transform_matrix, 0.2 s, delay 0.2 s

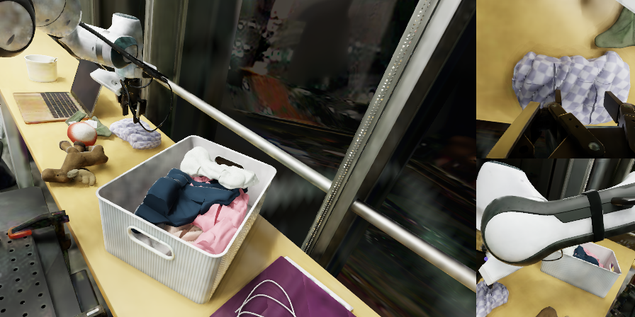R 634 536 96, 11 10 -99, -32 95 7, 61. Camera 302 -410 540, 61 63 -48, 78 -59 22
matrix: -0.942 -0.318 0.106 0.634 -0.308 0.946 0.104 0.536 -0.133 0.065 -0.989 0.096; gripper: 0.061

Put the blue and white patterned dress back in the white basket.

matrix: -0.938 -0.320 0.131 0.634 -0.307 0.945 0.111 0.537 -0.159 0.064 -0.985 0.050; gripper: 0.060
